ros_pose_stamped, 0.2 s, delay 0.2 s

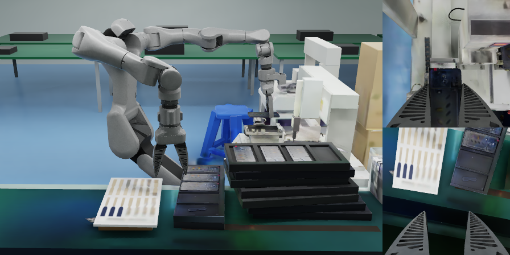R 436 -515 275, 0 0 -100, 87 50 0, 93. L 628 399 232, 13 5 -99, 33 -94 0, 72. Camera 948 -1736 922, -32 88 -34, 94 34 0
right_pose: {position: {x: 0.4356, y: -0.5153, z: 0.2754}, orientation: {x: -0.500, y: -0.866, z: 0.002, w: 0.000}}
right_gripper: {position: 0.0930}
left_pose: {position: {x: 0.6282, y: 0.3989, z: 0.2319}, orientation: {x: -0.983, y: -0.169, z: -0.068, w: 0.014}}
left_gripper: {position: 0.0717}

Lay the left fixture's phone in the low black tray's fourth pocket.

right_pose: {position: {x: 0.4358, y: -0.5151, z: 0.2753}, orientation: {x: -0.500, y: -0.866, z: 0.003, w: 0.000}}
right_gripper: {position: 0.0943}
left_pose: {position: {x: 0.6228, y: 0.3946, z: 0.2329}, orientation: {x: -0.983, y: -0.168, z: -0.068, w: 0.012}}
left_gripper: {position: 0.0598}
